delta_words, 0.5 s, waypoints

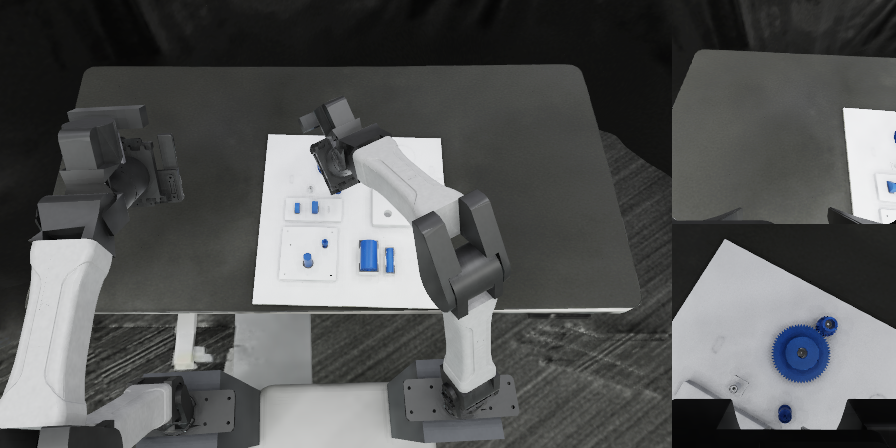R 14 860 453, -20 90 40, 89 -1 46, 26. L -290 684 364, -4 67 74, 100 -1 6, 74. Camera 909, 0 92 39, 100 -1 0

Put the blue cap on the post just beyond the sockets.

R left 4 down 26 away 8 tipnear 2 tipright 1 open 1 L right 0 tipaway 0
